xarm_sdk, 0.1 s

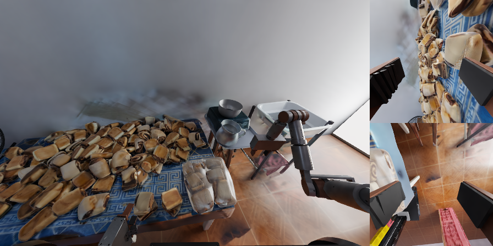R 590 -457 213, 4 0 -100, -3 -100 0, 72. L 306 233 170, 94 -9 -33, -34 -4 -94, 72. Base. Camera 150 -1 814, 77 -1 -63, -1 -100 0
right.set_servo_cartesian([589.7, -457.1, 213.4, 179.9, -2.4, -1.7])
right.set_gripper_position(850)
left.set_servo_cartesian([305.6, 233.4, 169.5, -109.5, -4.2, -94.2])
left.set_gripper_position(845)
base.move(0.0, 0.0, 0.0)

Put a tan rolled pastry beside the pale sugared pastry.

right.set_servo_cartesian([589.8, -456.9, 213.3, 179.9, -2.3, -1.7])
left.set_servo_cartesian([351.4, 232.4, 186.1, -110.6, -10.6, -88.3])
left.set_gripper_position(850)
